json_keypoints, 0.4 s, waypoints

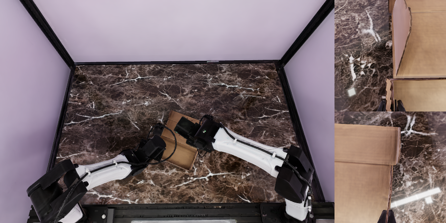R 287 -78 78, 28 -12 -95, -39 -92 0, 3. L 291 107 39, 58 -25 -77, -40 -92 0, 8. Camera 40 58 908, 42 0 -91, -1 -100 -1
{"right": {"points": [253.4, -63.8, 192.7, 291.3, -67.3, 78.3, 282.5, -88.2, 78.3]}, "left": {"points": [220.5, 137.0, 131.1, 285.1, 93.9, 38.6, 296.2, 119.4, 38.7]}}

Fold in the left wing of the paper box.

{"right": {"points": [251.0, -66.7, 212.8, 293.7, -67.8, 100.2, 285.0, -87.6, 99.2]}, "left": {"points": [220.4, 137.0, 131.1, 285.8, 95.3, 38.7, 295.6, 118.0, 38.7]}}
